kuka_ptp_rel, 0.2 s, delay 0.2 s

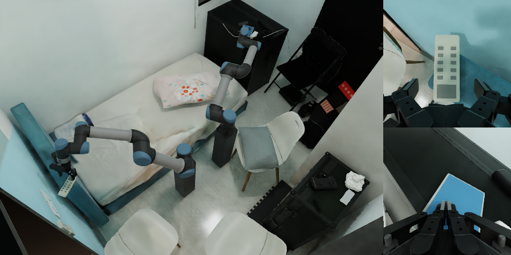R joints 119 -25 25 -144 -82 334, 642 -1079 893, 51 -64 -57, -62 -74 28, 1. L joints -122 -46 23 -77 -70 -62, 244 1038 1021, -19 32 -93, 85 52 0, 85. Camera -857 917 2775, 42 -36 -83, -65 -76 1

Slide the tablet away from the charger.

R: PTP_REL {A1 0.00, A2 0.00, A3 0.31, A4 -0.31, A5 0.00, A6 0.00}
R: GRIP(0.0)
